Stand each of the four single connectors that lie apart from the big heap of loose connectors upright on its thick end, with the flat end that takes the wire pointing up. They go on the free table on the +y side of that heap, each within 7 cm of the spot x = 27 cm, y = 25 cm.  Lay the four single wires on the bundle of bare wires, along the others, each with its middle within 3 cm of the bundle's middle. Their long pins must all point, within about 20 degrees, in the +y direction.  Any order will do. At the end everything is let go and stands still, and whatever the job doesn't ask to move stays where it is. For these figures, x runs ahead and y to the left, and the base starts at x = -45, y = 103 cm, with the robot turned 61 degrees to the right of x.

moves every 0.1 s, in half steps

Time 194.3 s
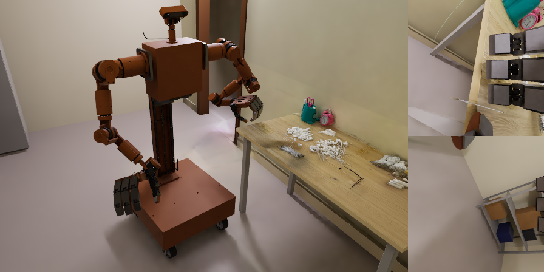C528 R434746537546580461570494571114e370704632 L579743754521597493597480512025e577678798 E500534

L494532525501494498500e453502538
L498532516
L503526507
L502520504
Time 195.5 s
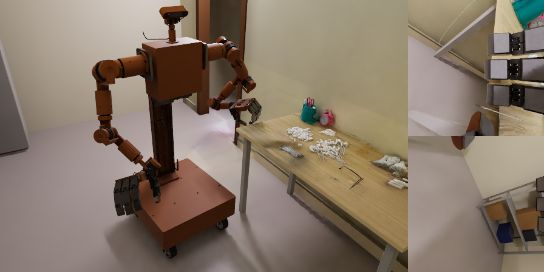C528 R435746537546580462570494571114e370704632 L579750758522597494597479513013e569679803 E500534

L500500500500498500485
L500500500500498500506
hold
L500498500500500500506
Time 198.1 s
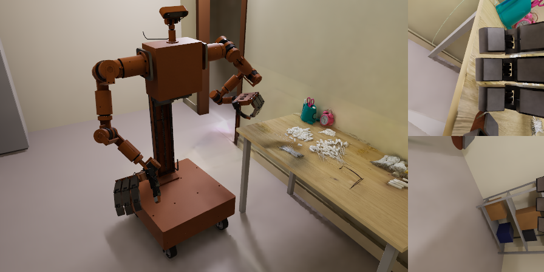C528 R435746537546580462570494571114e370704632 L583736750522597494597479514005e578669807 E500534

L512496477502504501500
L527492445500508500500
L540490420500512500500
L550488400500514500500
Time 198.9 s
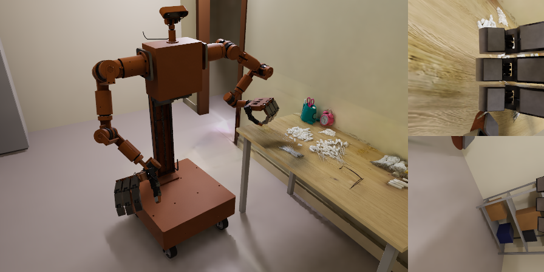C528 R435746536546580462570494571114e370704631 L600732714520598492598479495005e594661798 E500534

L559496385501516498500
L559500385501516498500
L558500386502516501500
L559504387502514501500
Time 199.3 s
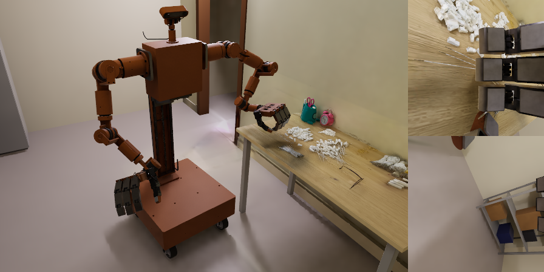C528 R435746536546580462570494571114e370704631 L612732690518598491597480484005e599659791 E500534

L557506388501514498500
L551506399501514498500
L543504413500512500500
L527520446500508500500
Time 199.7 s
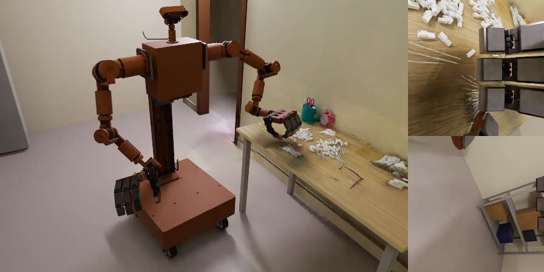C528 R435746536546580462570493571114e370704631 L622734671518598490595480475005e601662783 E500534

L513534472
L505532489
L501526496
L500514500
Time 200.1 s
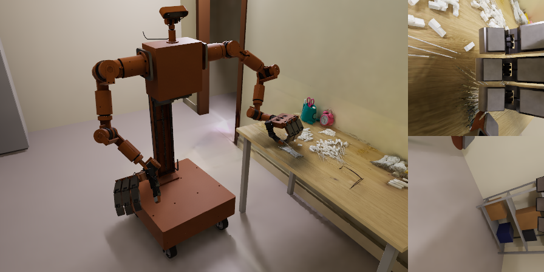C528 R435746537546580462570493571114e370704632 L623740668518598490594480474005e600667778 E500534

hold
hold
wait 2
L501506498
L501512498
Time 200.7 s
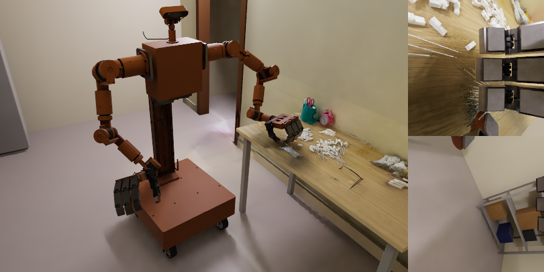C528 R435746537546580462570493571114e370704632 L624741668518598490594480474005e599667778 E500534

L501514498
L501512498
L501506498
hold
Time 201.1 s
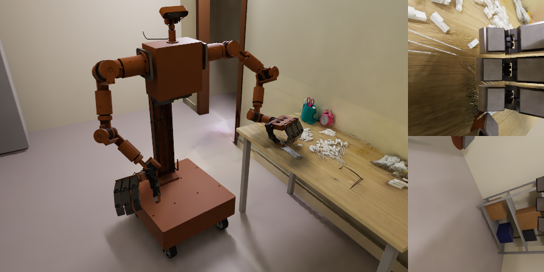C528 R435746537546580462570493571114e370704632 L624743667518598490594480474005e598669777 E500534

hold
hold
L500496500498500499537
L500492500498500499537
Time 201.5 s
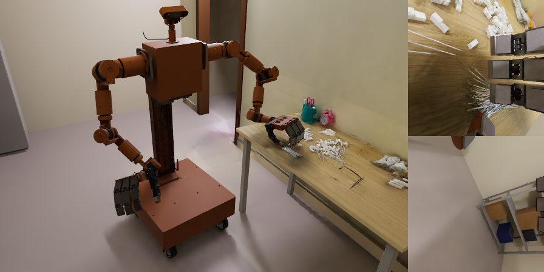C528 R435746537546580462570493571114e370704632 L624743667518598489594479474037e598669777 E500534

L500488500500500500510
L499488502
L498478506
L496466509
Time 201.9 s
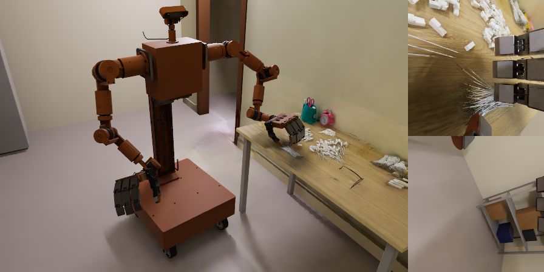C528 R435746537546580462570493571114e370704632 L623739668518598489594480474040e600667779 E500534

L496470509
L497480508
L498490503
hold
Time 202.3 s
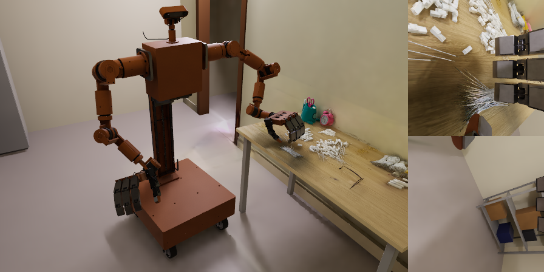C528 R435746537546580462570493571114e370704632 L622736669518598489594480474040e601664781 E500534

hold
hold
L493494510501498506530
L485490521502494511530
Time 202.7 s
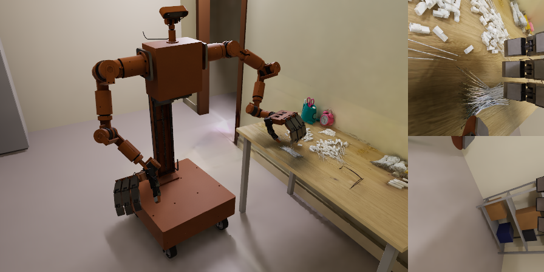C528 R435746537546580462570493571114e370704632 L621735670516598490595482475066e602662782 E500534

L464480546502488524508
L448472566503482537500
L437470585505478545500
L430468595505476551500
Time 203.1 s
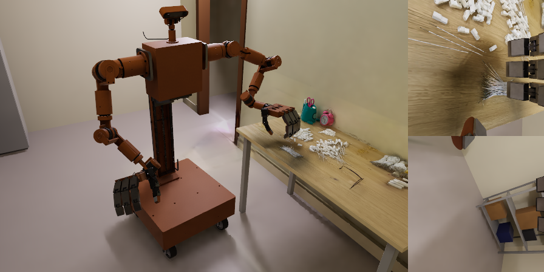C528 R434746537546580461570494571114e370704632 L608728686485598492598515489069e605650789 E500534

L435476587506478546500
L445482574505480538500
L466506547504488522500
L490520517500494510500e513500472
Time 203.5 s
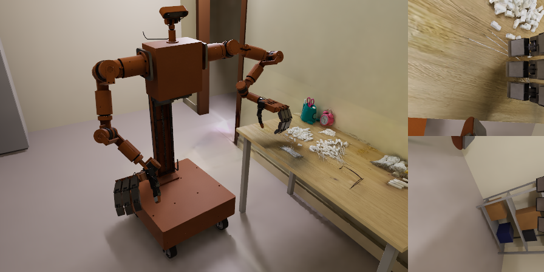C528 R435746536546580462570493571114e370704631 L600728698467594492594533499069e607642791 E500534

L495528506e506514477
L499524502
L500512497
hold
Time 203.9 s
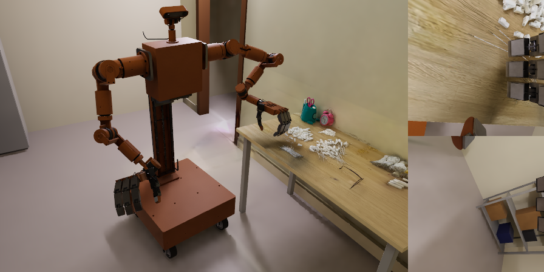C528 R435746536546580462570493571114e370704631 L599732698466594492594534500069e608645788 E500534

hold
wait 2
L502494504503492500500
L504490505505482496500
L510484510509464494500
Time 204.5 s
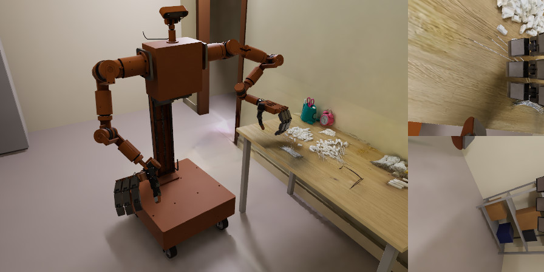C528 R435746536546580462570493571114e370704631 L601731699470595492594531511069e608648784 E500534

L511476513513448492500
L512476511513444492500
L515478503511448491500
L506508505508466496500
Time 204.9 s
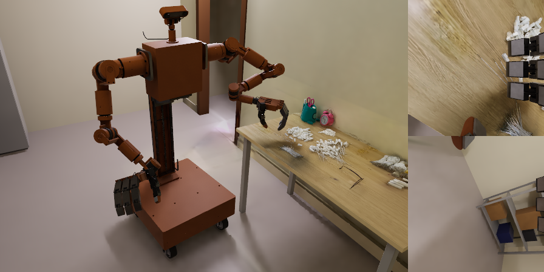C528 R435746537546580462570494571114e370704632 L603727701478597490585524547069e608658761 E500534

L500532503504484498500
L500534503503494500500
L497524500
L499512502
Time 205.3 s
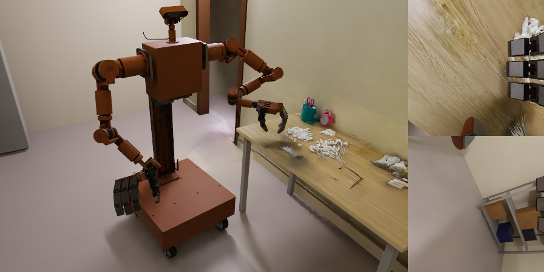C528 R434746537546580461571494571114e370704632 L604733701479597490583523552069e606663758 E500534

L500504500
hold
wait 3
L495496511500508500500
L492490521500518500500
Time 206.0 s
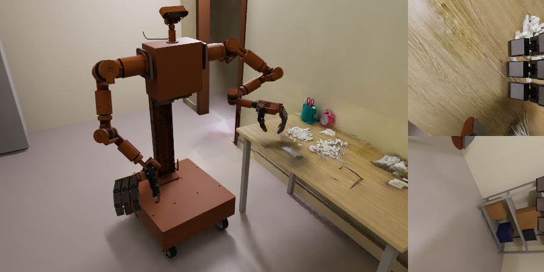C528 R434746537546580461571494571114e370704632 L603733702478597491585523548069e607661760 E500534

L485480548500536500500
L477472570500552500500
L476478574503556500500
L478484568501554498500
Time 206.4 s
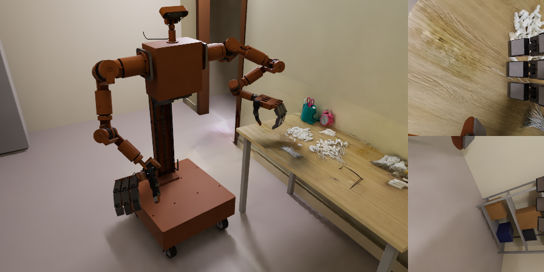C528 R434746537546580461570494571114e370704632 L597729716476597500596524515069e612647773 E500534

L486508544501534498500e512460518
L495528524501514498500e504504488
L498530506
L500522500
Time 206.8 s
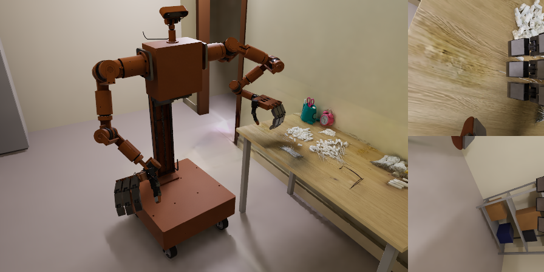C528 R435746536546580462570493571114e371704631 L597733721477597502597523504069e612644775 E500534

L500512500
hold
hold
hold
L501496491
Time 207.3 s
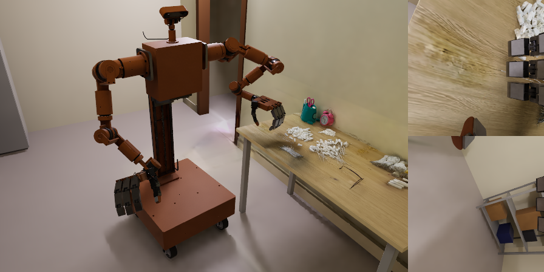C528 R435746536546580462570493571114e371704631 L597734721477597503597523504069e612645775 E500534

L502492480498500503500
L509482454495502506500
L514472433493502507500
L520468415490500507500
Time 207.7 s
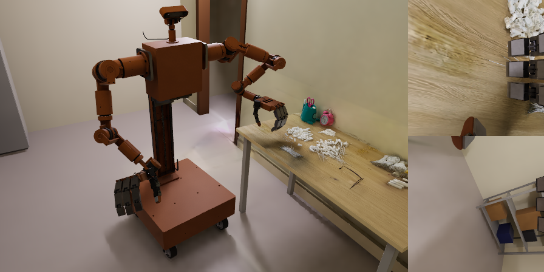C528 R435746536546580462570493571114e371704631 L598730710473596499596527503069e614641774 E500534

L519468405487500511500
L517478416490500510500
L514486433492500507500e508486476
L508510461
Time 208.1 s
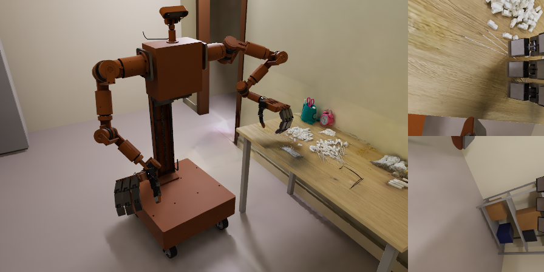C528 R435746536546580462570493571114e370704631 L602726694467594492594533501069e615637770 E500534

L503530482
L501532496
L498524499
L500510500
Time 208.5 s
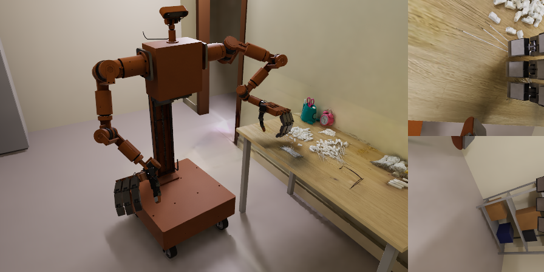C528 R435746536546580462570493571114e370704631 L602732693467594493594533500069e615641767 E500534

hold
hold
hold
L496508505
L492514511
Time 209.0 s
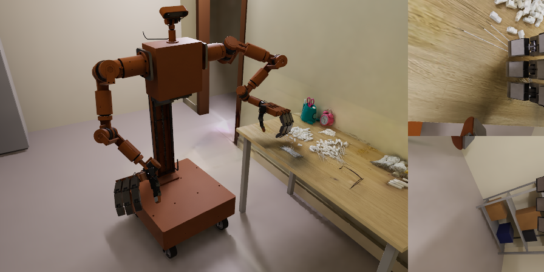C528 R435746536546580462570493571114e370704631 L602733694467594492594533500069e614642767 E500534

L488526521
L487532525499500502500
L489528519
L493522513
